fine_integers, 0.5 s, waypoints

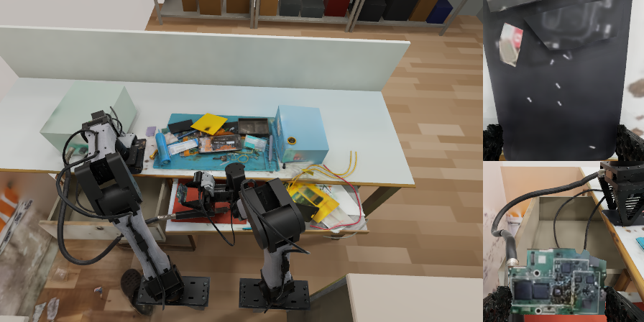R 271 135 99, 0 98 -18, 100 -1 -2, 66. L 390 364 60, 10 0 -99, 6 -100 0, 77. Camera -85 -36 874, 54 0 -84, 3 -100 2
27120,13529,9900,-13524,-13268,-11093,6603,38975,36414,6016,31348,932,1593,7665

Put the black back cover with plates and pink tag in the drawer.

27104,13531,9910,-13518,-13269,-11091,4936,20843,34380,8568,31384,-226,-391,6042
